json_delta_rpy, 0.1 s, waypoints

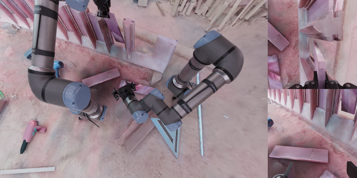R 101 89 302, 78 37 -50, 42 -91 0, 88. L 444 119 552, 23 -11 -97, 88 -40 26, 12. Camera -217 13 1112, 33 -2 -94, -7 -100 -1

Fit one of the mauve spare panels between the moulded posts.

{"right": {"position": {"x": -0.6, "y": 0.0, "z": 0.3}, "rotation": {"roll": -0.1, "pitch": -0.2, "yaw": 0.0}}, "left": {"position": {"x": 44.0, "y": -23.3, "z": -73.4}, "rotation": {"roll": 6.3, "pitch": 9.1, "yaw": 0.5}, "grip": 0.00}}
